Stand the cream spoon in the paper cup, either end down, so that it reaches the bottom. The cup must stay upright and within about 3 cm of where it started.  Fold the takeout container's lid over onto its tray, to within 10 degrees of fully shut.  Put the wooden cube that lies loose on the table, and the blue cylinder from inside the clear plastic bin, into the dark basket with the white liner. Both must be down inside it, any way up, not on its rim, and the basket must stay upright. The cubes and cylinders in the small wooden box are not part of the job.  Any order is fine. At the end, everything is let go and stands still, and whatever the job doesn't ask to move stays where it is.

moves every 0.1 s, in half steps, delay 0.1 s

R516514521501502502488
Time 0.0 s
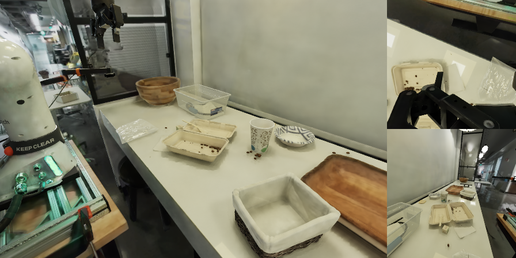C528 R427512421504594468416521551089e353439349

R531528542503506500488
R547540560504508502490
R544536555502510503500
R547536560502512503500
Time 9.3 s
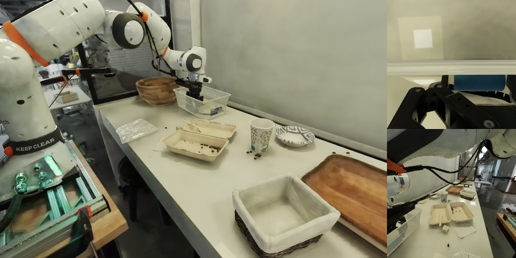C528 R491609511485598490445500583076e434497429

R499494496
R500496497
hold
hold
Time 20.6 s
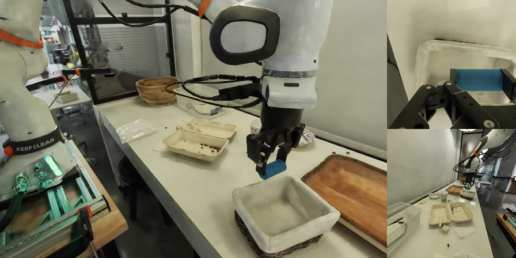C528 R540576332500600501590500543059e439457368

R530520433498522501490
R530540437498520501490
R528546447498518501490
R524566462498514501490
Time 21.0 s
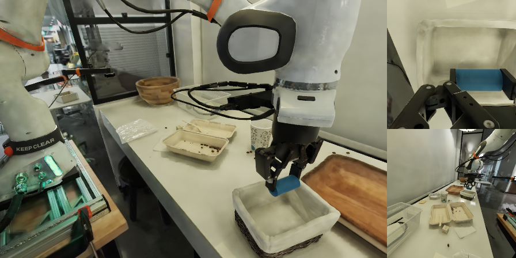C528 R542580322500600501594500535059e442462364

R522578476497510500490
R522570489497506500490
R522570496
R523564498
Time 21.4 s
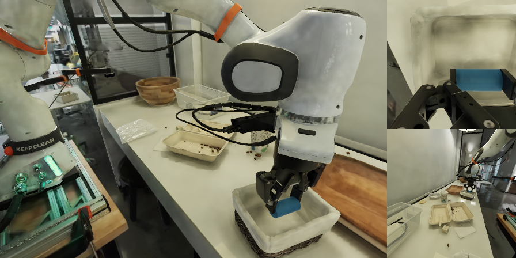C528 R541592320498600501595501532059e447468363

R522556496
R522546493
R521538494
R519530496
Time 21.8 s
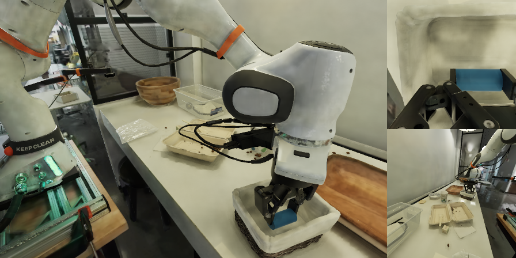C528 R542600320498600501595502532059e450473363

R518524497
R518520497
R516518498
R518512497
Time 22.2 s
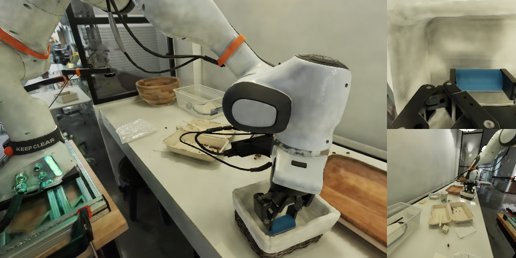C528 R542604320498600501595502531059e451475363

R516512498
R518514497
R516512498
R518510497499500496514
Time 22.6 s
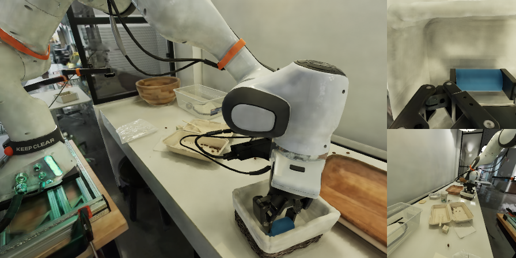C528 R541606320498600501595502531059e452476362

R518504497499500496513
R518502497499500496513
R516502498500500497507
R516502498
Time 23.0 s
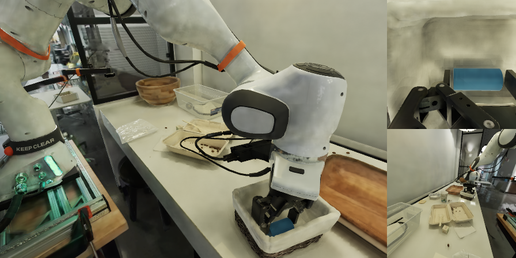C528 R542606320499600500595501531072e452477362

R513502498
R509502498
R504500499
hold
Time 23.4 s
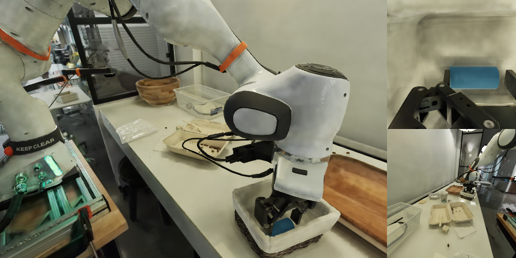C528 R544606320499600501595500531072e452477362

hold
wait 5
R498450501
R498402501
R494356505
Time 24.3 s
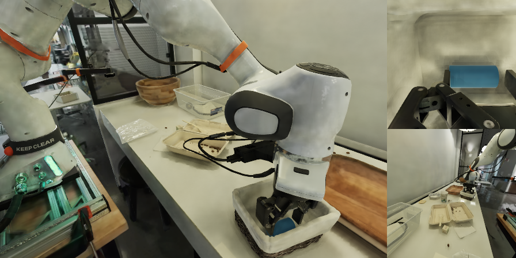C528 R545604320501600501595499531072e451475362

R485326506
R467350532495496504500
R449390556491492502500
R434432579488490501500
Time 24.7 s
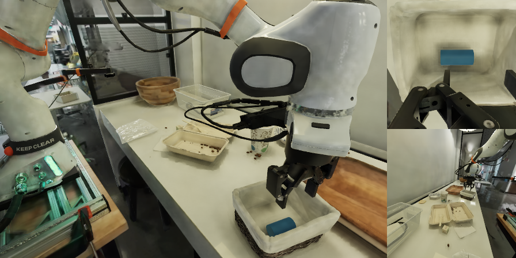C528 R548582322504600502594496533072e446466364

R435468564488494504500
R434486562487494502500
R434494562487494500500
R432496569486492498500
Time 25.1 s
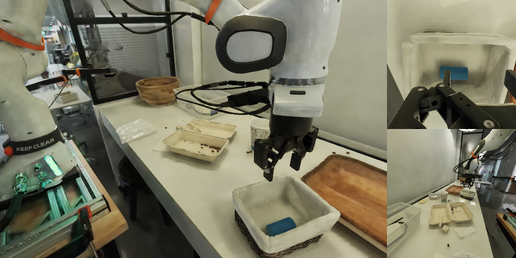C528 R544579333504600500592497538072e440459369

R438492557489494498500
R437488562488492497500
R436486565488492497500
R435486574486490495500
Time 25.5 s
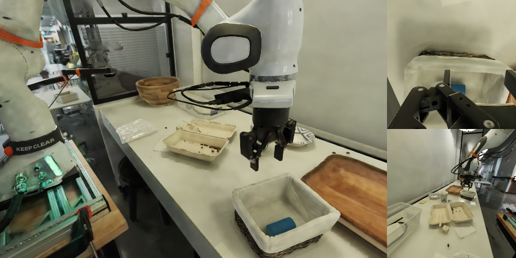C528 R539580345506600496590497544072e436454374

R440488560489494496500
R440488563489492496500
R440488563489492496500
R438488571488490494500
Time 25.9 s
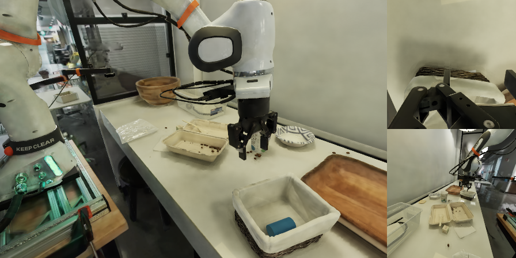C528 R534580357508599492587496548072e431451378

R444488559491492494500
R442488563491492494500
R442488563491492494500
R440490570490490493500
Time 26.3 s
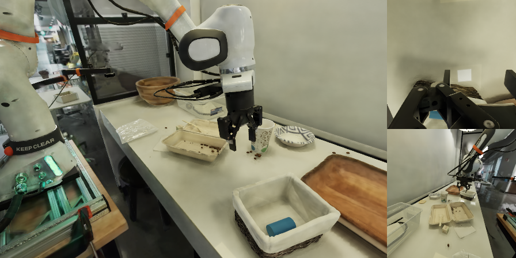C528 R530580368511599489585496553072e427448382

R446490558491492494500
R445490564491492494500
R446490565491492494500
R444490572491490494500
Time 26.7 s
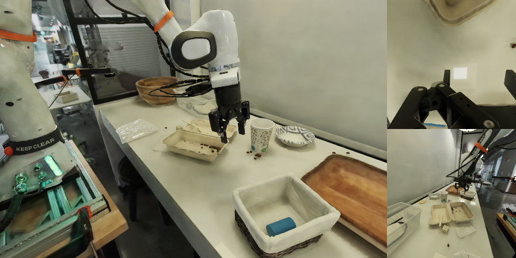C528 R525580378514598487582496557072e423446385

R450490557494492495500
R450490560492492493500
R450490563492490493500
R446490571491488492500
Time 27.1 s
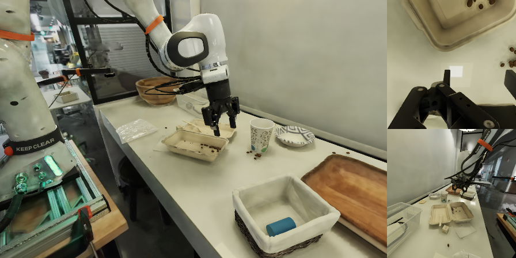C528 R521581391517597483578497562072e419445389

R452490559495492494500
R450492560495492494500
R451492562494490492500
R450492570492488493500
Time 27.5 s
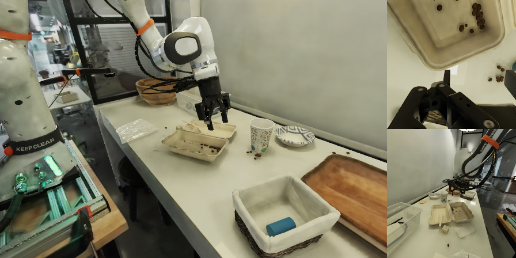C528 R516581402521596481575497567072e416444392

R453492558494490495500
R453492560495490494500
R453492560492490493500
R450492567492490493500
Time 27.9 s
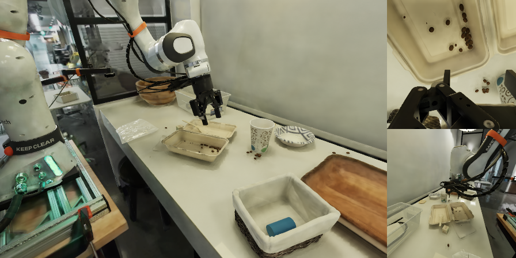C528 R512581414525595480570497571072e414444395

R455492554494492495500
R455494554491492494500
R455494554491492494500
R454496562490490493500
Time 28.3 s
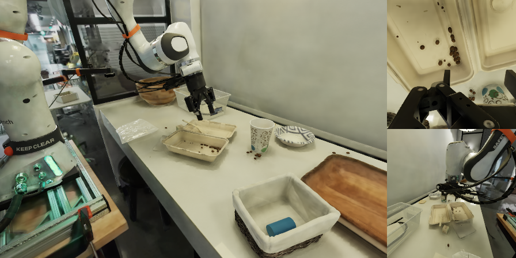C528 R507581426528594480566496575072e411444398

R462496549491492494500
R464506552488492494464
R469516556487490492464
R471526562487488492467
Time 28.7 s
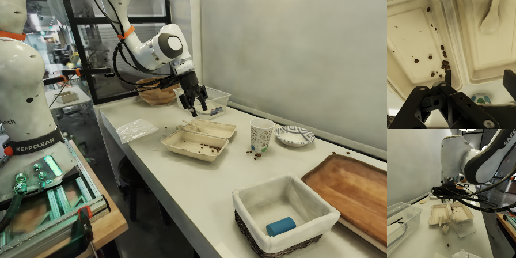C528 R502581435531593479562497578064e409444401

R477526552488490491477
R482532543488492491487
R488532531490494493500
R492532526490494493500
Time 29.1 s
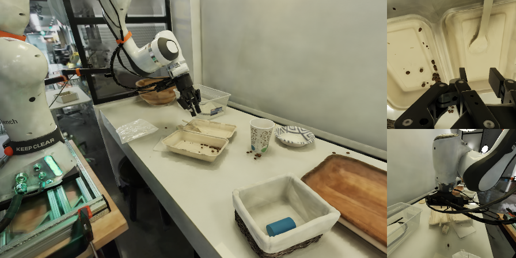C528 R497586445534591478558498582036e408447408

R494528522491494494500
R496524518492494493500
R496520515492496493500
R497516512495496494500
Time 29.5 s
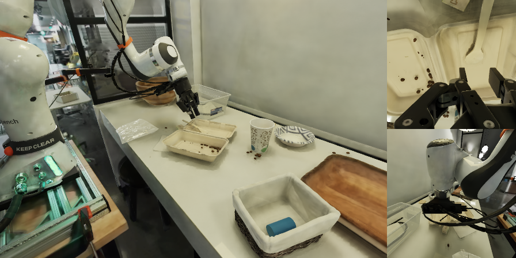C528 R496590448536590476556500583036e408449412

R497514512495496494500
R497512512495496494500
R497512512495496494500
R497510510496496495500
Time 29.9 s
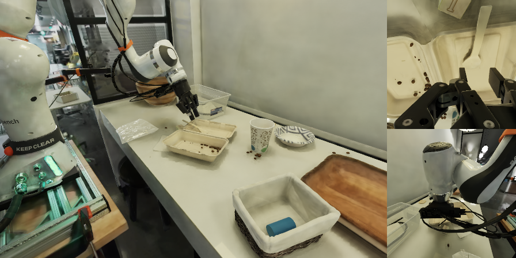C528 R495592450537590475555501584036e408451415

R498506507498496494500
hold
hold
hold
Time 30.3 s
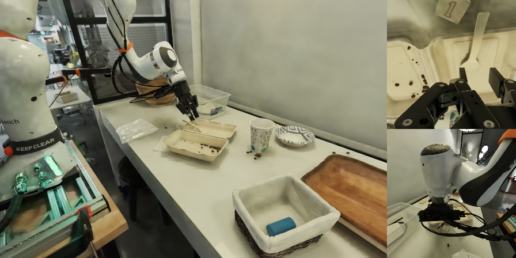C528 R495593451538589475554501584036e408452416

hold
hold
R499500496
R498500494
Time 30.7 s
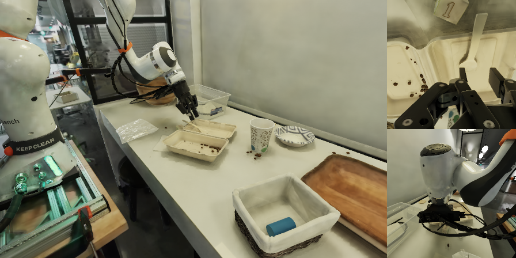C528 R495593452540588475553500585036e408452416

R498500494
R496500495
R496500495
R496500498
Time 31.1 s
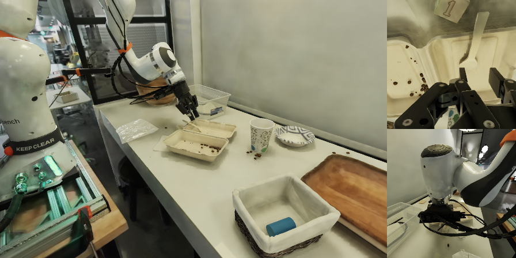C528 R496593451540588475553500585036e408452416

hold
hold
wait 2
R476500515498500504494
R456504528495498506494
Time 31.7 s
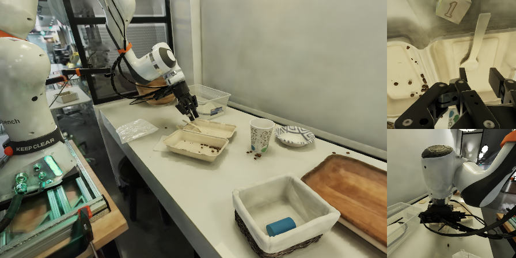C528 R495594451540588475553500585035e407452417

R455504526495500506500
R448508527493500508500
R449508526492502509500
R452508523493502510500
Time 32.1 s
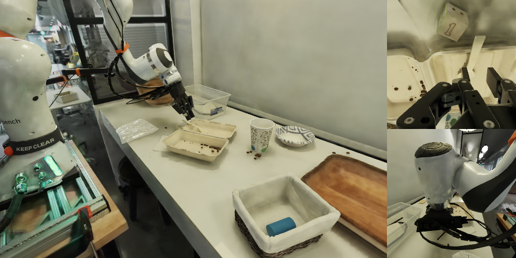C528 R489595456539588474550503586030e406452418

R462506519493502508500
R474510515495502506500
R483514510496504505500
R486518508496504505500
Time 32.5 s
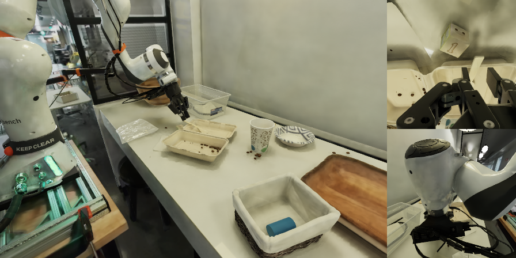C528 R484596458538589473549505587030e405452418

R489518506496506505500
R491522504496506505500
R494524505498506504500
R496528508498504504500
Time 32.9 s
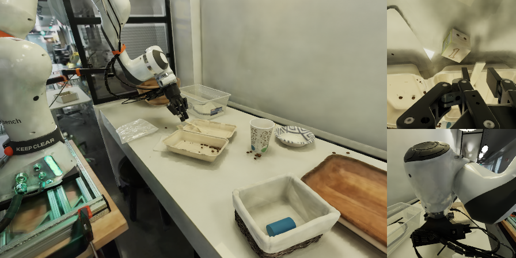C528 R483598458537589473550506587030e405453419

R497526510
R498522511
R500518513
R501514514
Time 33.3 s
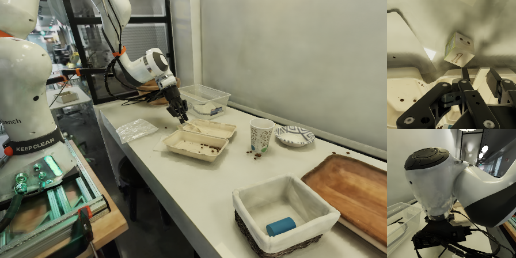C528 R483600457537589472550507587030e405454420

R501512514
R501510514
R501510512
R502508506
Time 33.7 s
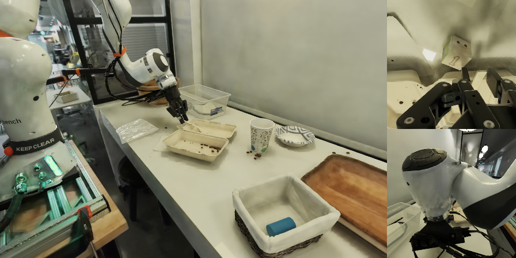C528 R482601459536589472551506586030e405455421

R503504500
R502502496
R504498495
R501496494
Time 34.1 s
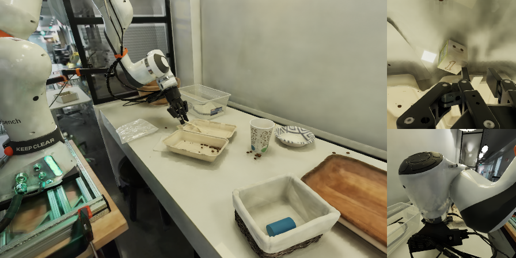C528 R483602459536589472551506586030e406456422

R498496497
R496496498
R496496498
R497496500
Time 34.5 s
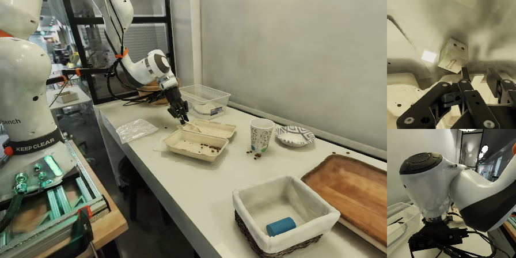C528 R483602459535589472551507586030e406456422

R499496498
R499496498
R499496498500500500470
R497496500500500500470
R497496500500500500473
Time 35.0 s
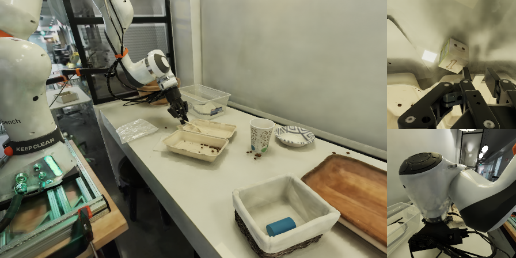C528 R483602459535589471551507586022e406456422

R497496500500500500484
R497496500500500500489
R497496500500500500489
R497498500500500500489
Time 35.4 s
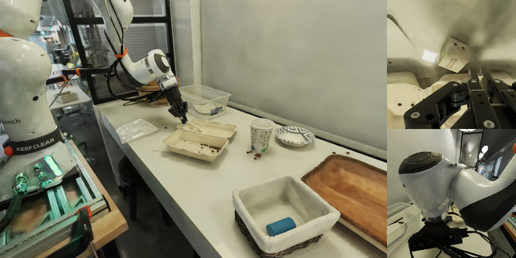C528 R483601459535589471551507586011e406456422

hold
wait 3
R500454497
R502406496501502502490
R516366488513512508490
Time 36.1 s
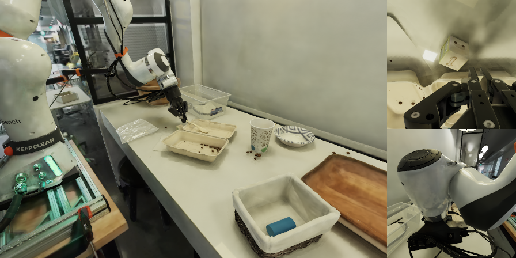C528 R483598459535589471551508586011e406453418

R527346480525522516490
R540346467533528520490
R550354457537530522490
R561374452538532524490
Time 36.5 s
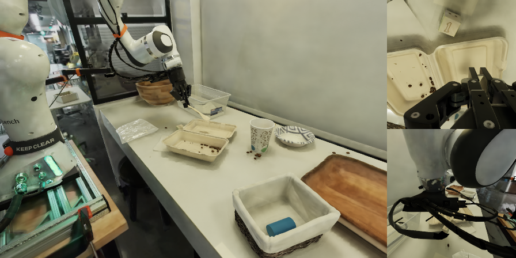C528 R488578458526594477560503580011e404445407

R568394451538532524490
R575422454533528520490
R584444459528526517490
R587462462524524515490
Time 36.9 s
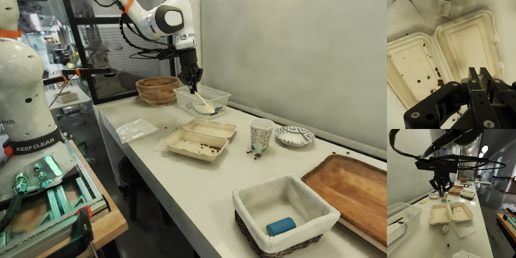C528 R498560448509600496573496568011e405439393

R591474464522522513490
R598482464520522513490
R604490462520522513490
R588500471512518509490
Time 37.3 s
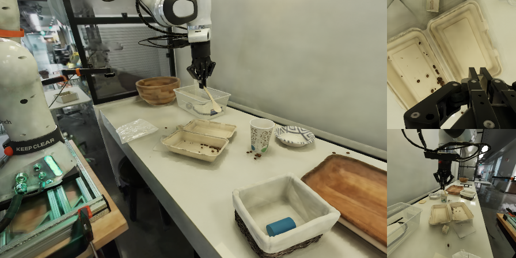C528 R508554442501600509581494559011e408440390

R593504470512518509490
R596502468514520512490
R607500462515522514490
R595502466510518510490
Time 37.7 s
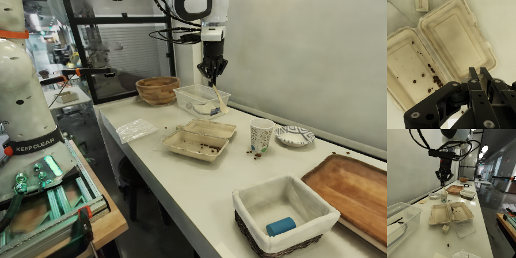C528 R517551438495598518586495551011e414442391

R597504462512518509490
R600504463514518512490
R606502458515522514490
R594506462511518512490
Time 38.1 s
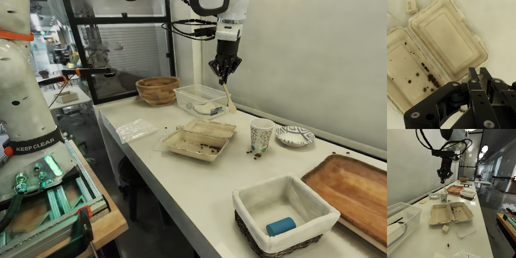C528 R526549433492596527589495544011e420446391

R599508458511518512490
R600508460512520513490
R606506458515522514490
R594512459510518510490
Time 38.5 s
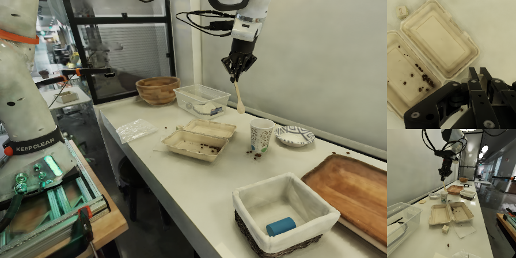C528 R537545428488592538593498535011e429452389

R588514461507516510490
R579518466507516510490
R574518472506516511490
R567518472504516509490
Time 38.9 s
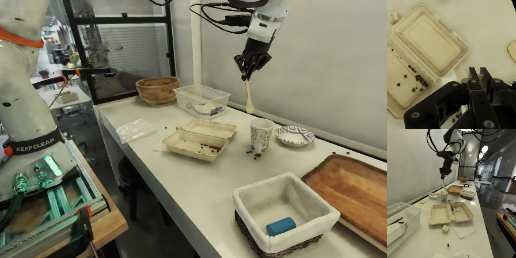C528 R545544423486588545595499531011e437458387

R560520473502514509490
R554522475499514508490
R549522478499514508490
R547522480499514508490
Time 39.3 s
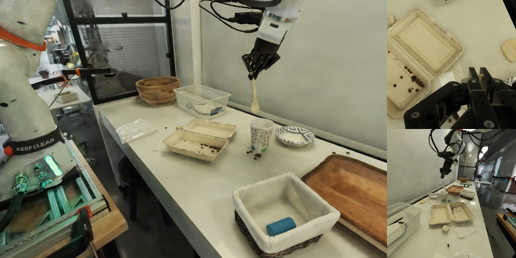C528 R550543421485586549596500529011e441462385

R544522479499516508490
R543524478499516508490
R538526477498514507490
R533526480496512505490
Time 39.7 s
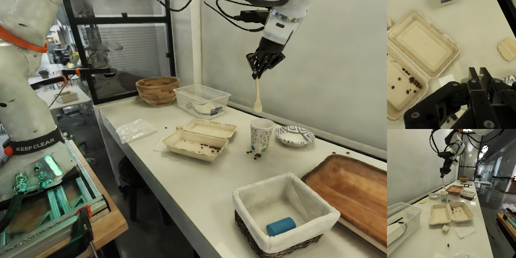C528 R552542420485585551596501527011e444465384

R527528482495512506490
R524526485495510506490
R522526486495510506490
R524526485495512506490
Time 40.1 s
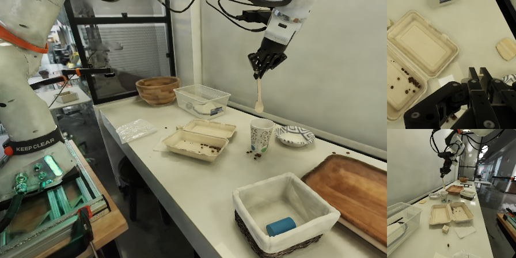C528 R553542420485585551597502526011e445467383

R519526486495510504490
R514518489497506502490
R509508496
R504498499
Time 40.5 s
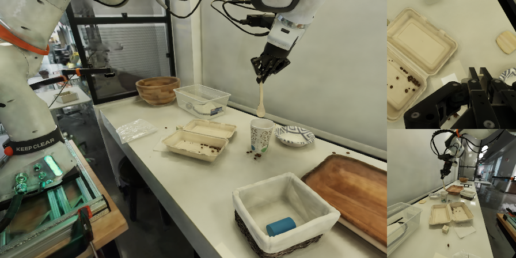C528 R556546418485585551597504522011e447469383

R501494502
R497494500
R496498498
R493500498
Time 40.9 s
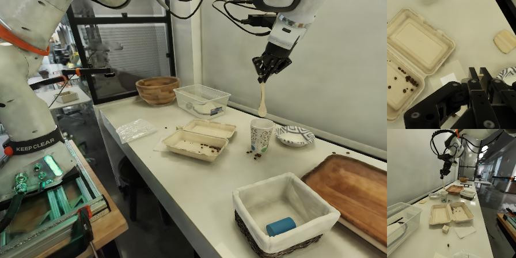C528 R557545419486585551598504521011e448470383

R493500498
R493500498
R493500498
R493500498
R493500498
R493528498
R493554498
R496578498
R503592500
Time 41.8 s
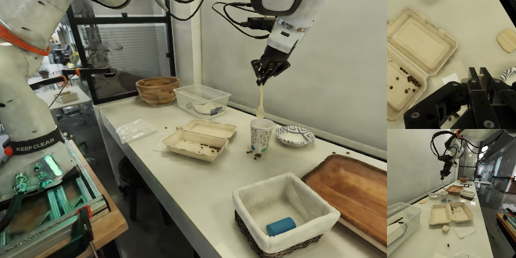C528 R555550418484585551598506521011e448471383

R508600501
R511596502
R511572502
R514560502501498494490
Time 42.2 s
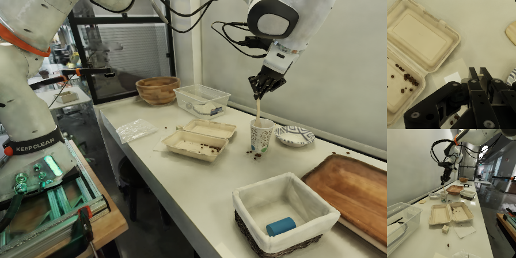C528 R554563418483585549597507521011e449473384

R515550504501500494490
R515544504502500493490
R515538504502500493490
R515534504502500493490
